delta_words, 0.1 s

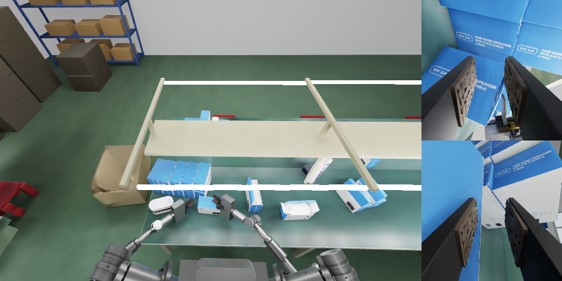R 12 1224 537, -69 33 65, 5 -87 49, 25. L -151 1265 530, 69 28 66, 4 -93 36, 25. Camera 1364, -1 75 66, 100 1 0

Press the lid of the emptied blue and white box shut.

R down 7 away 1 close 1 L right 3 down 7 ccw 1 tipright 1 close 1
